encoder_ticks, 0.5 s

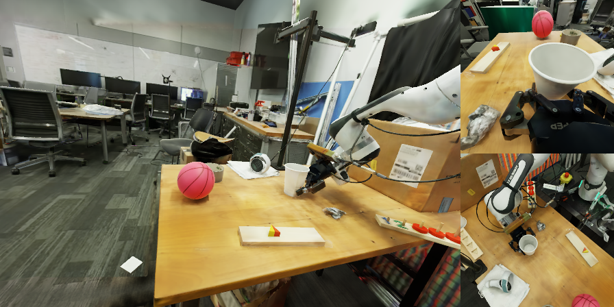R joints -24 39 16 -99 50 113 50, 635 86 22, -2 85 -53, 100 0 -2, 69. Camera 91 535 330, 91 -30 -29, -28 -95 13
1774,2487,2233,919,2616,3328,2616,69

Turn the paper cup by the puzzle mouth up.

1765,2486,2238,920,2624,3325,2597,81
